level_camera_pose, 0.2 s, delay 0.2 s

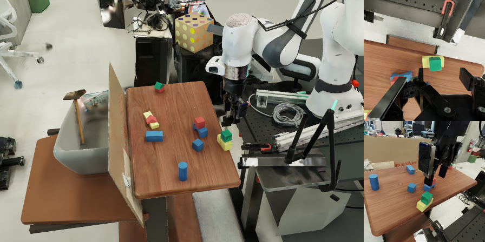R 164 777 952, 3 100 0, 37 -1 -93, 65. Camera 913, 0 64 76, 100 0 0
R541694488503600500537499407065

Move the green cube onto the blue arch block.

R538698488500600500544500410066
